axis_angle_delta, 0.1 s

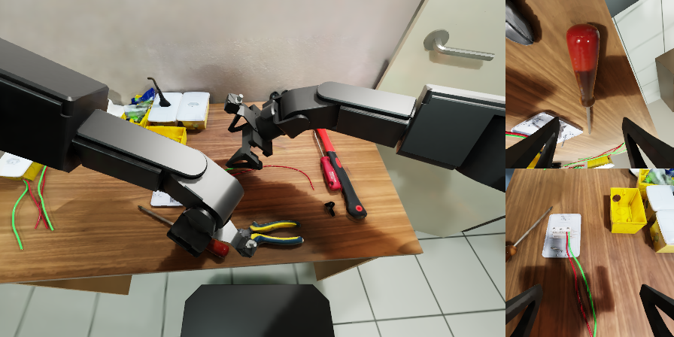R 534 67 111, 0 77 -64, 100 0 0, 100. L 352 137 67, 2 38 -92, -86 47 18, 64. Base. Camera 215 22 525, 53 0 -85, 0 -100 0

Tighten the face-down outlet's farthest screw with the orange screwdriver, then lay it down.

right position: 0.0 0.0 0.0; rotation: -0.92 -0.36 -0.17 0.1; gripper: 10.0
left position: 0.1 0.4 0.0; rotation: 0.21 0.00 0.98 0.7; gripper: 6.4
base: 0.0 0.0 -0.1
